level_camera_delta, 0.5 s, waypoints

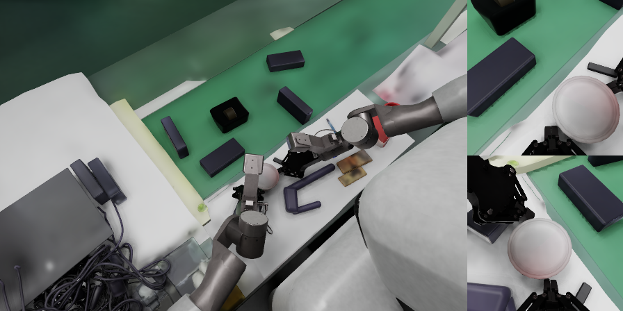R 143 811 369, -70 71 -11, -15 0 99, 0. L 45 808 321, 7 71 71, 99 1 -11, 0. Camera 841, 0 89 46, 100 0 0

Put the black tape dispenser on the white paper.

R505479510500499500500 L495483495
